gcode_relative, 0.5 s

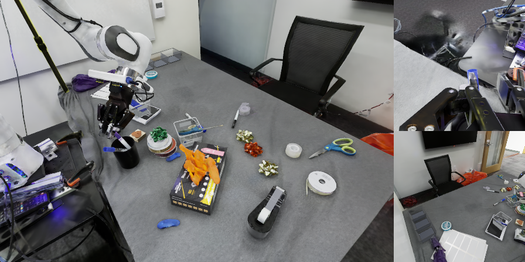R 289 -171 186, -70 -41 -58, -50 87 -1, 32. Camera 255 -751 616, 41 63 -66, 81 -59 -5

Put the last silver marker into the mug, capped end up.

G91 G1 X63.6 Y18.4 Z11.9 A5.8 B-4.0 C6.6 S31.9
